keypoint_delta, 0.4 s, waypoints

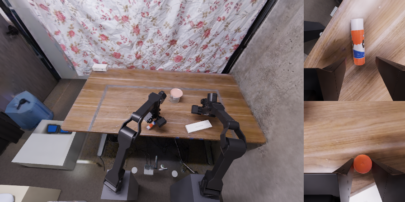R 398 792 523, 8 87 48, 99 0 -16, 22. L 37 785 448, 1 100 2, -60 -1 80, 48. Camera 856, 2 79 62, 100 -3 0

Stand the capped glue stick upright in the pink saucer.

R500500500522500496478500503 L499555500493501499502500495
